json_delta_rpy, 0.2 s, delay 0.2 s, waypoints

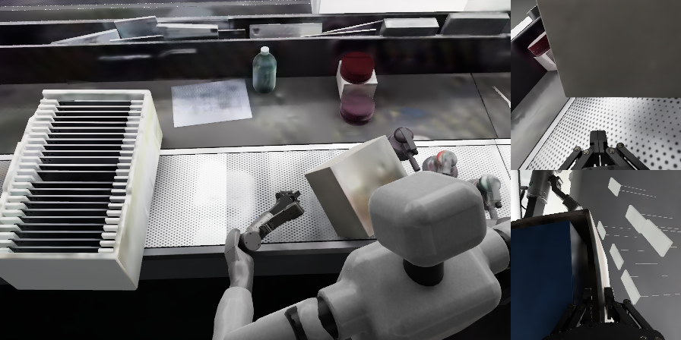R 245 -186 182, 49 84 24, -31 -9 95, 15. L 464 20 81, 47 -87 -17, -79 -32 -52, 0. Camera -171 402 1333, 51 -19 -84, -35 -94 0

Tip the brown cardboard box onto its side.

{"right": {"position": {"x": -2.1, "y": -0.9, "z": -8.7}, "rotation": {"roll": -1.2, "pitch": 1.6, "yaw": -0.4}, "grip": 0.00}, "left": {"position": {"x": 0.1, "y": 0.1, "z": 0.2}, "rotation": {"roll": 0.0, "pitch": 0.3, "yaw": 0.7}}}
